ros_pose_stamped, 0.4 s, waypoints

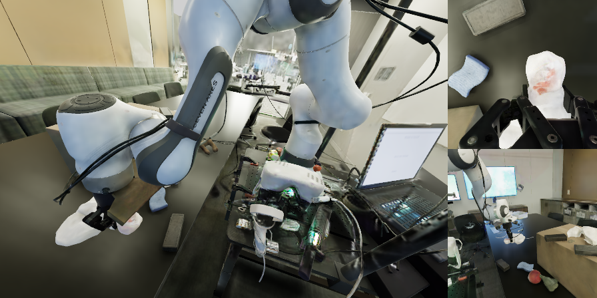R 487 404 168, 11 -2 -99, 6 100 -1, 49. Camera 193 565 595, 17 -83 -53, -95 -29 15
pose: {position: {x: 0.4870, y: 0.4035, z: 0.1684}, orientation: {x: 0.030, y: 0.998, z: -0.007, w: 0.057}}
gripper: {position: 0.0487}

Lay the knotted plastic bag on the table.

pose: {position: {x: 0.4579, y: 0.4170, z: 0.0816}, orientation: {x: 0.028, y: 0.997, z: 0.004, w: 0.070}}
gripper: {position: 0.0109}
